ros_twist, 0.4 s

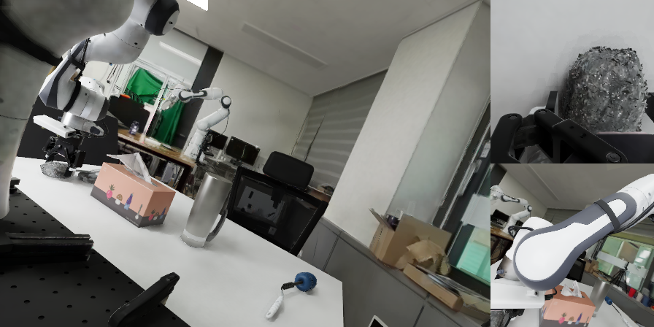R 413 472 16, 0 0 -100, -24 97 0, 84. Camera -148 -456 341, 90 43 -4, 41 -82 40

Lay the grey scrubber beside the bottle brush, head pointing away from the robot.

twist: {linear: {x: 0.000, y: -0.001, z: 0.001}, angular: {x: 0.00, y: 0.00, z: 0.00}}
gripper: {position: 0.084}
